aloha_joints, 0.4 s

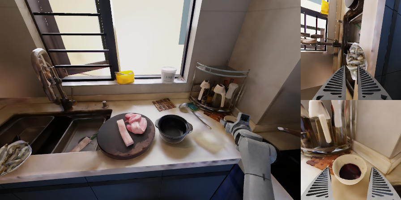R joints -50 4 23 -114 -2 -49 -5, 617 -511 35, 78 -43 -45, -47 -88 1, 119. L joints 126 22 -67 -105 23 -39 -14, 247 646 132, 88 10 -46, -44 -14 -89, 33. Base. Camera 46 23 580, 84 -1 -54, 0 -100 1
[2.203, 0.393, -1.165, -1.832, 0.393, -0.680, -0.237, 0.28, -0.877, 0.065, 0.410, -1.995, -0.033, -0.860, -0.079, 0.99, 0.000, 0.000, 0.000]

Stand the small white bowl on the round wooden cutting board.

[2.203, 0.393, -1.165, -1.832, 0.393, -0.680, -0.237, 0.29, -0.868, 0.058, 0.412, -1.973, -0.031, -0.847, -0.074, 0.95, 0.000, 0.000, 0.000]
